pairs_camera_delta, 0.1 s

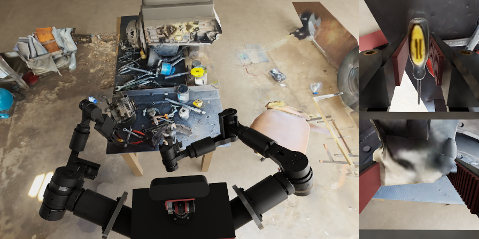R -56 135 1333, -6 -22 97, 99 -12 3, 68. L -367 126 1334, 22 54 81, 27 -84 48, 24. Camera 1271, -2 -50 -87

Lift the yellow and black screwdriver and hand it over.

R: position x=+0 y=+5 z=+18 rotation rx=+0.0 ry=-0.2 rz=-0.3 grip=-2 | L: position x=+0 y=+0 z=+0 rotation rx=+0.0 ry=+0.0 rz=+0.1 grip=-24
